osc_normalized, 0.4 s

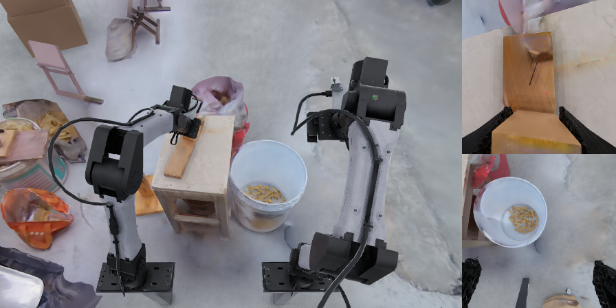R 272 -282 756, 49 -3 -87, -1 -100 2, 94. L 487 110 514, 54 -10 -84, -29 -95 -8, 40. Camera -165 -41 1296, 57 0 -82, 0 -100 -1

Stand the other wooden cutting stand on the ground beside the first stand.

[0.000, 0.000, 0.000, 0.000, 0.000, 0.000, -1.00, -0.005, 0.010, 0.099, 0.004, -0.003, 0.004, 1.00]
